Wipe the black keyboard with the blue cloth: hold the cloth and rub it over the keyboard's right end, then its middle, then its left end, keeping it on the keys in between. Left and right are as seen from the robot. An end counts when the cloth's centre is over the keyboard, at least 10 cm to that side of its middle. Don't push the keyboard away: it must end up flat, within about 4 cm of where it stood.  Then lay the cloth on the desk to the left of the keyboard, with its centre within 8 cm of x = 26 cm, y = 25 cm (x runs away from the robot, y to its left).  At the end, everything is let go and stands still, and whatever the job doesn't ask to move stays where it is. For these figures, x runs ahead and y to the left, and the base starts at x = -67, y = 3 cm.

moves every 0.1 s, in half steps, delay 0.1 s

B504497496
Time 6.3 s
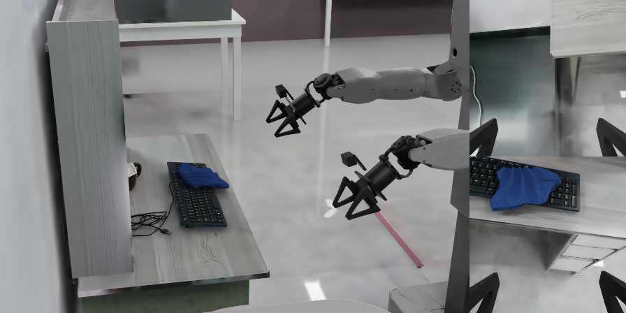C522 R531680758421560489475485596089e681650786 L567684618425562475481516597089e713650658 E500551

B508494492
B512491488
B515489487
B517489486
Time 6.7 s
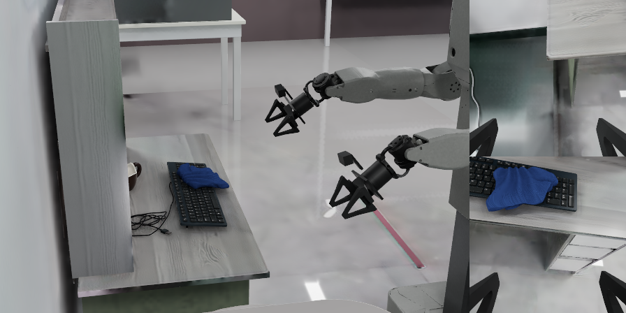C522 R530680761421560490476485596089e680650787 L565684620425562476482516597089e711650659 E500551

B517488486
B517488486
B517488486
B517488487
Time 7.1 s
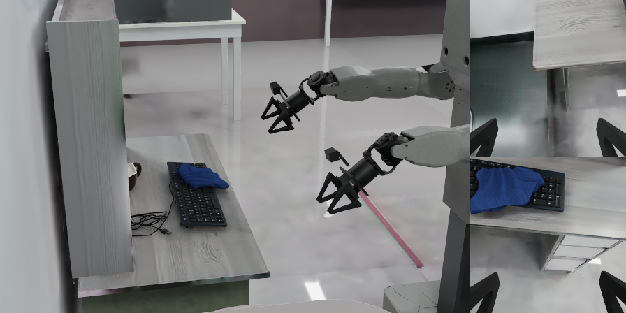C522 R527680768420560492479485597089e677650789 L557684626424562478485516598089e705650660 E500551

B517489487
B517489487
B516489486
B516488486
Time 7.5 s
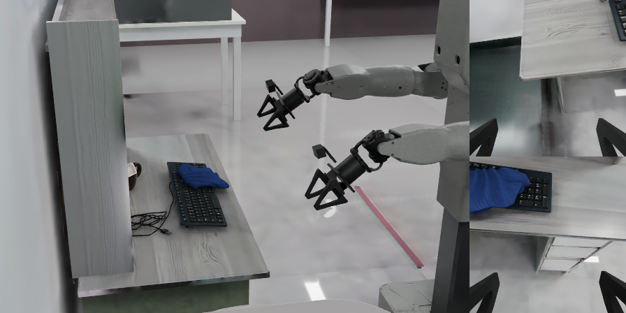C522 R523680774420560494482485597089e674650792 L550684632424562481488516598089e698650662 E500551

B516488486
B517488486
B517488486
B517488486
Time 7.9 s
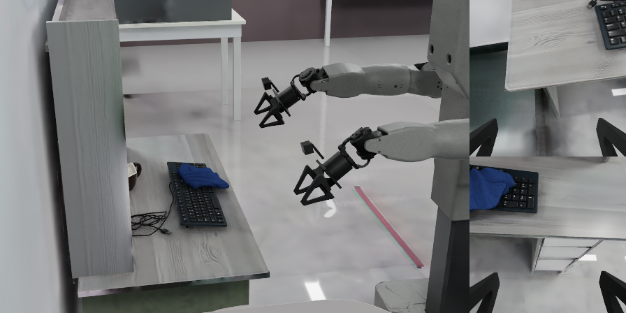C522 R520680781420560497485485598089e672650794 L543684638423562483491516598089e692650664 E500551

B517488487
B517488487
B517489486
B517489486
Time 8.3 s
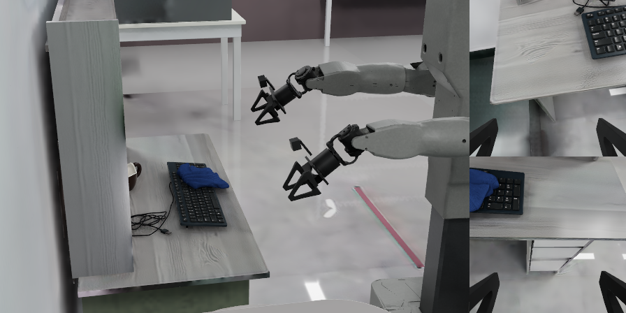C522 R518680788420560499488485598089e669650797 L536684645423562485494516599089e686650666 E500551

B517489486
B517488486
B517488487
B517488487
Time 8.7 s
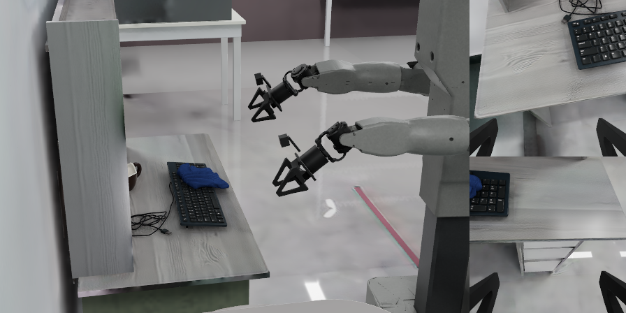C522 R515680797420560502491485598089e667650800 L528684653422562488497516599089e678650669 E500551

B517488486
B517489486
B517489486
B517489486
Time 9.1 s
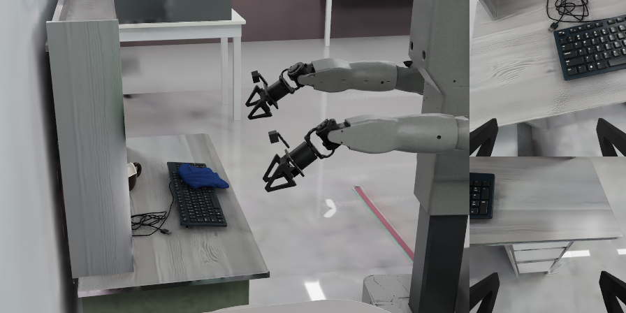C522 R513680803420560504493485599089e665650803 L522684659422562490500516599089e673650671 E500551

B516489486
B516488486
B516488487
B517488487
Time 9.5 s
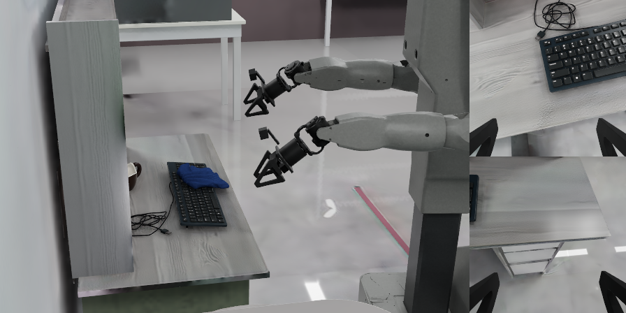C522 R511680810420560506496485599089e662650805 L516684666422562492503516599089e667650674 E500551

B517488487
B517489486
B517489486
B517489486
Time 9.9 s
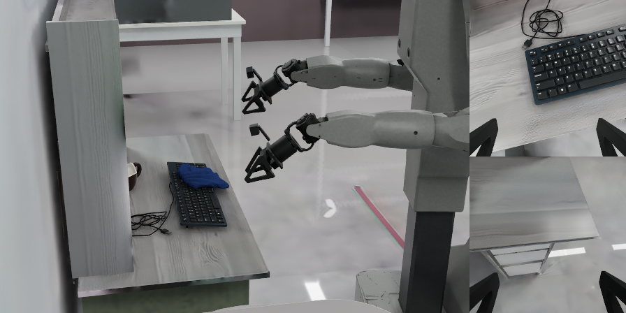C522 R508680818421560509499485599089e660650809 L509684674422562494506516599089e660650677 E500551

B517489486
B517488486
B517488486
B517488487
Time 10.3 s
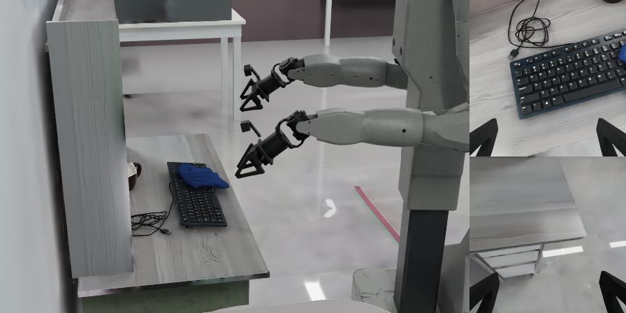C522 R507680825421560511502485599089e658650811 L504684680421562497508516598089e655650680 E500551

B517489487
B517489487
B517489486
B517489486
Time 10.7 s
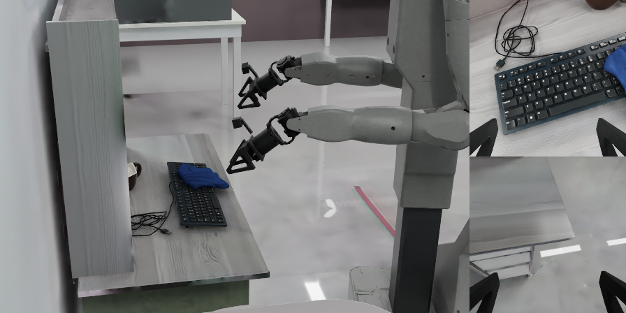C522 R505680832421560513505485599089e656650814 L498684688421562499511516598089e649650683 E500551

B517489486
B517489486
B517489486
B517488486
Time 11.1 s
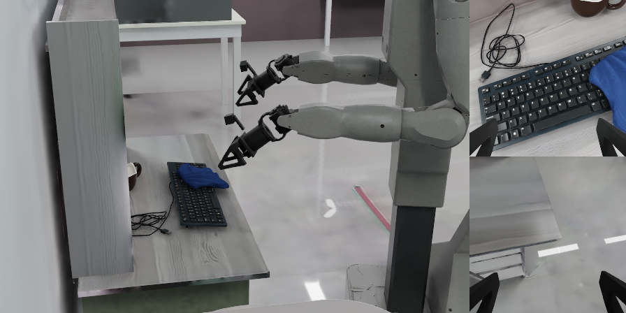C522 R504680840422560515508485599089e654650818 L492684696421562501514516598089e643650686 E500551

B517488487
B517488487
B517489487
B517489486
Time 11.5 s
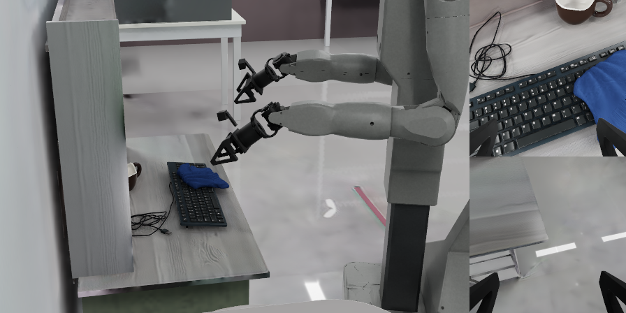C522 R503680847422560517511485598089e652650821 L487684704421562503517516597089e638650690 E500551

B517489486
B513492490
B509495494
B505497498
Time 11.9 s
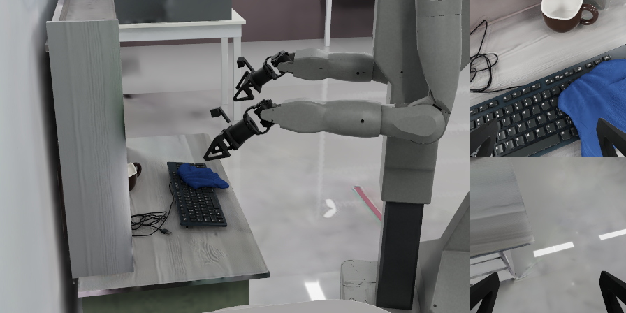C522 R502680854423560520513485598089e651650824 L482684711422562505519516597089e633650693 E500551

hold
hold
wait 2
L499502504498504498500
L497506507495508495500
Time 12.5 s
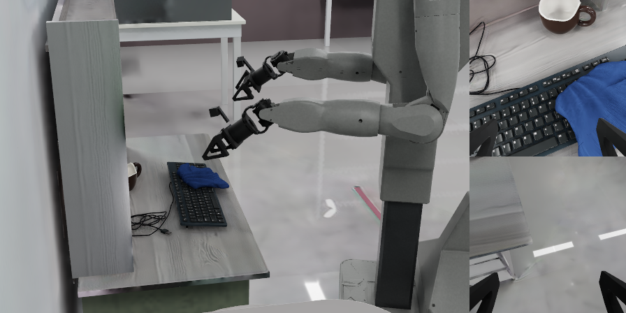C522 R501680855423560520513485598089e650650824 L482684712422562506520516597089e632650693 E500551

L492508513488518490500
L486510514482526487500
L479512520473538482500
L473514520468544479500
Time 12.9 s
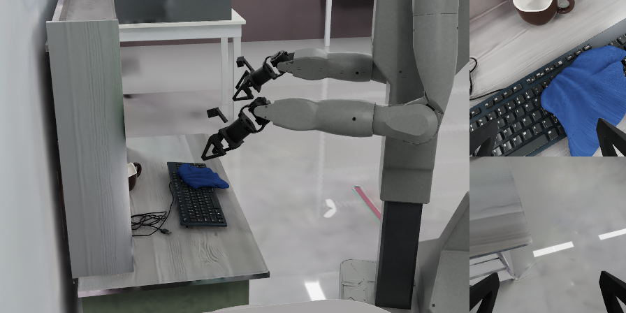C522 R501680855423560520513485598089e650650824 L482688719431571513540522589089e623648684 E500551

L469516521466548477500
L464512518464550475500e369444413
L462514516462552476500e359434427
L460516518460554474500e352426444
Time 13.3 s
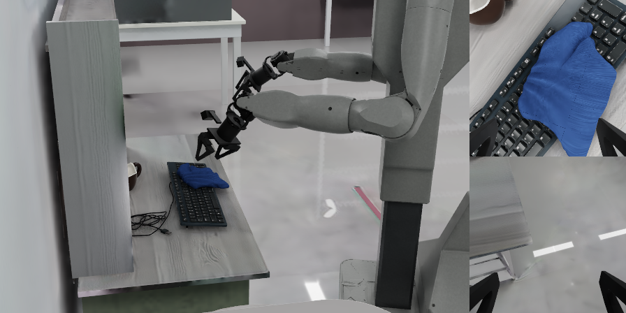C522 R501680855423560520513485598089e650650824 L480693726447583518566527570089e608642672 E500551

L463524522457560470500e343418464
L463530524454564467500e334412485
L461536522450570463500e329408508
L459540521447576462500e327406533
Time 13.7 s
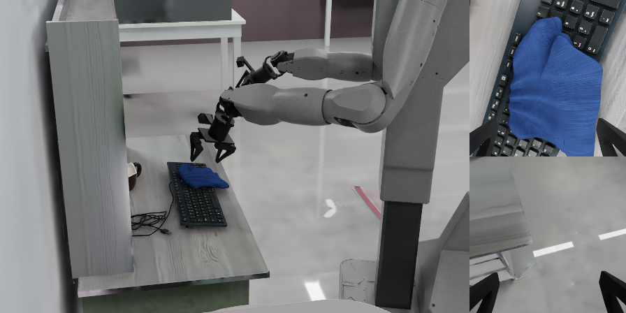C522 R501680855423560520513485598089e650650824 L478697732462591516585527546089e591634667 E500551

L461542508447574462500e339412545
L464540500448570464500e353418557
L466532489453560469500e379432555
L468520489462548476500e403444552
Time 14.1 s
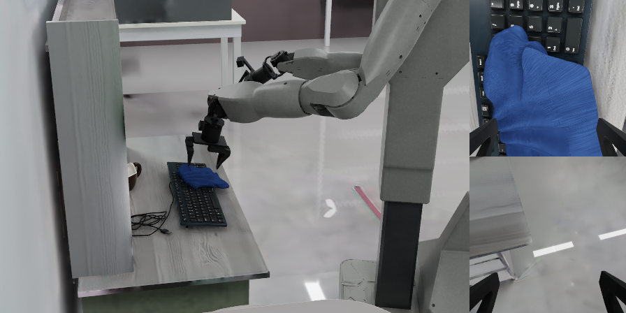C522 R501680855423560520513485598089e650650824 L477704736479597509596520518089e576627671 E500551

L470504488473532484500e433460539
L472492490485516494500e461476522
L479488497
L494494499
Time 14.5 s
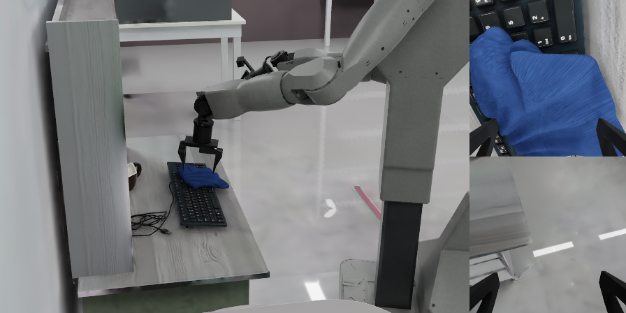C522 R502680855423560520513485598089e650650824 L473706734488599498599512498089e565621677 E500551

L504504497
L504504497
hold
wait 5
L500506500500500500480
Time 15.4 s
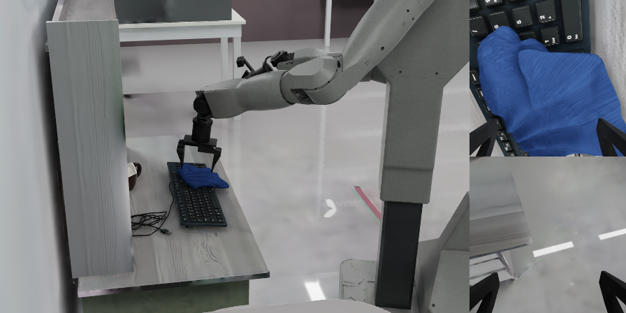C522 R502680855423560520513485598089e650650824 L473706734488599497599512498089e565620676 E500551

L502512500500500500480
L502512500500500500490
L504514499
L504514501
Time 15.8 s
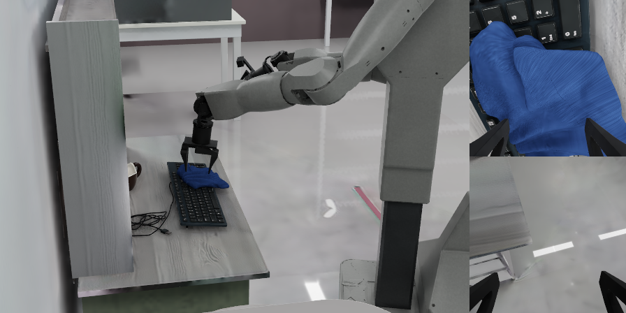C522 R502680855423560520513485598089e650650824 L473707733488599497599512498069e565621677 E500551

L503512504
L503514504
L501514504
L501514504
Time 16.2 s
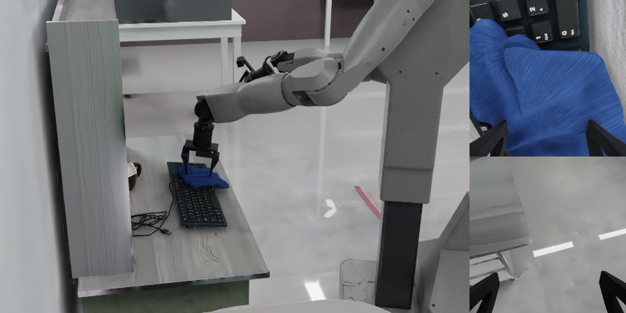C522 R502680855423560520513485598089e650650824 L474710733488599497599512498069e566622677 E500551

L499514506
L499514506
L499514508
L501516506
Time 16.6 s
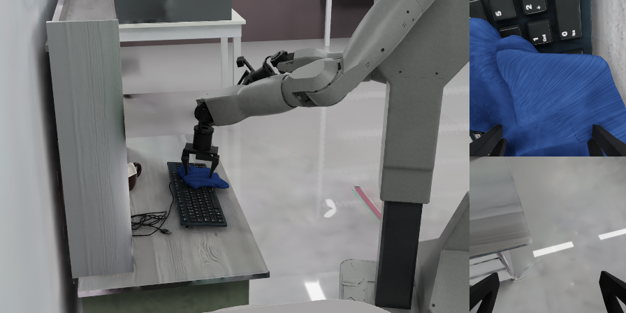C522 R502680855423560520513485598089e650650824 L474712733488599497599512498069e566622678 E500551

L501518506
L500500500
L500500500500500500500
hold
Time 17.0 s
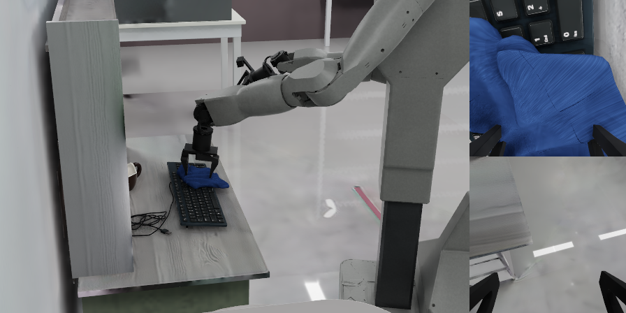C522 R501680855423560520513485598089e650650824 L474712733489599497599511498069e566622679 E500551

hold
hold
L500504500500500500492
L500504500500500500492
L498502500500500500485
